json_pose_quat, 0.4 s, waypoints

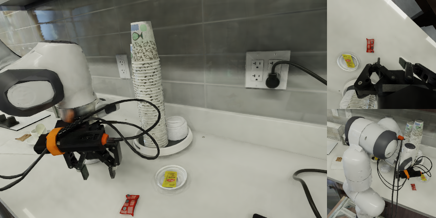R 390 -81 72, 0 1 -100, -63 78 0, 72. Camera 215 -515 423, 67 64 -39, 65 -75 -11
{"arm": {"position": [0.390, -0.081, 0.072], "rotation": [0.000, -0.335, 0.942, 0.003], "gripper": 0.072}}

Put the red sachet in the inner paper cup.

{"arm": {"position": [0.409, -0.143, 0.058], "rotation": [0.000, -0.296, 0.955, 0.003]}}
